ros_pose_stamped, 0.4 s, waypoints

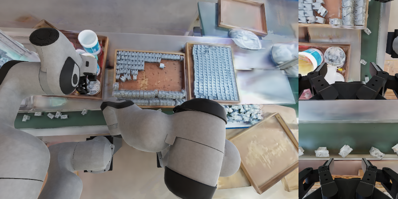R 207 -11 92, 24 0 -97, -1 100 -1, 56. L 331 229 315, 0 0 -100, -100 -1 0, 85. Camera 82 0 960, 24 -11 -96, -3 -99 10
right_pose: {position: {x: 0.2066, y: -0.0108, z: 0.0925}, orientation: {x: -0.003, y: 0.993, z: -0.002, w: 0.120}}
right_gripper: {position: 0.0561}
left_pose: {position: {x: 0.3308, y: 0.2295, z: 0.3151}, orientation: {x: 0.709, y: -0.705, z: -0.001, w: 0.001}}
left_gripper: {position: 0.0850}

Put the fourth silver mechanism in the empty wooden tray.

right_pose: {position: {x: 0.2116, y: -0.0107, z: 0.0742}, orientation: {x: -0.010, y: 0.994, z: -0.036, w: 0.105}}
right_gripper: {position: 0.0560}
